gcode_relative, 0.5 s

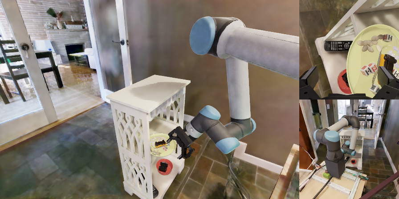R 524 133 -287, 44 31 -85, 90 -8 44, 85. Camera 148 585 278, 70 -57 -42, -64 -76 -4

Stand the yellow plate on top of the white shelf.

G91 G1 X1.9 Y1.1 Z-4.1 A0.0 B0.0 C0.0 S45.0
